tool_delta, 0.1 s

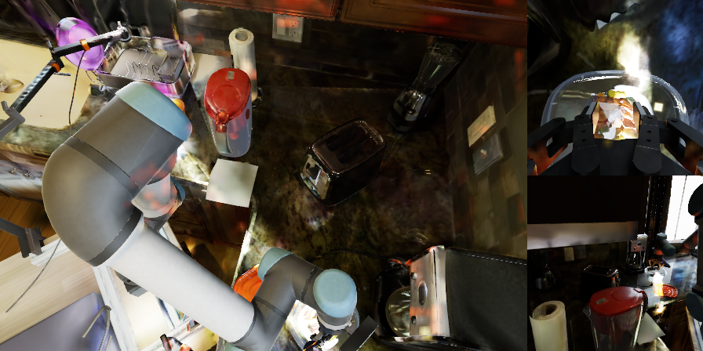R 174 867 34, 16 97 -18, -75 0 -66, 40. Camera 962, 0 88 48, 100 0 0

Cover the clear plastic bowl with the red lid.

R487499460502497490488
